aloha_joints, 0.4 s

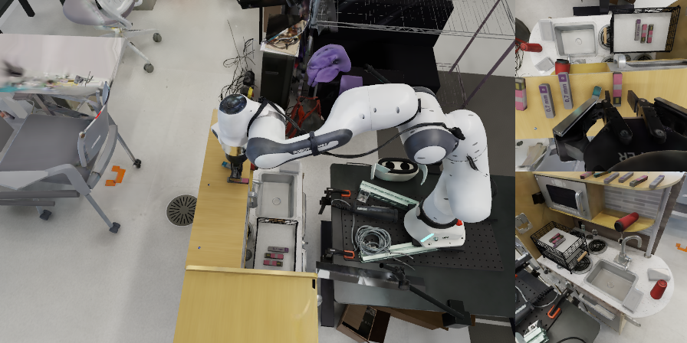R joints -5 30 9 -77 -5 107 4, 707 16 470, 0 0 -100, -1 100 0, 36. Camera 572 594 1469, 6 -51 -86, -99 -12 0
[-0.090, 0.522, 0.155, -1.352, -0.094, 1.869, 0.064, 0.41]

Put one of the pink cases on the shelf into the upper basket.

[-0.090, 0.543, 0.154, -1.401, -0.096, 1.941, 0.070, 0.40]
